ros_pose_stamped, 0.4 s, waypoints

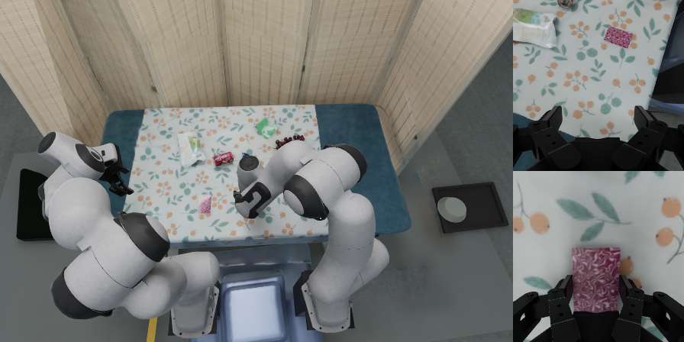R 367 31 19, -1 0 -100, -1 -100 0, 52. L 352 470 264, 11 -32 -94, -94 -34 1, 85. Camera -174 29 1264, 49 -2 -87, -3 -100 1
right_pose: {position: {x: 0.3667, y: 0.0313, z: 0.0188}, orientation: {x: -1.000, y: 0.003, z: 0.003, w: 0.001}}
right_gripper: {position: 0.0523}
left_pose: {position: {x: 0.3522, y: 0.4697, z: 0.2644}, orientation: {x: 0.807, y: -0.564, z: 0.139, w: 0.102}}
left_gripper: {position: 0.0849}

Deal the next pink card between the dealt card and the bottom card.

right_pose: {position: {x: 0.3673, y: 0.0315, z: 0.0210}, orientation: {x: -1.000, y: 0.000, z: 0.002, w: 0.001}}
right_gripper: {position: 0.0668}
left_pose: {position: {x: 0.3520, y: 0.4695, z: 0.2642}, orientation: {x: 0.807, y: -0.565, z: 0.138, w: 0.101}}
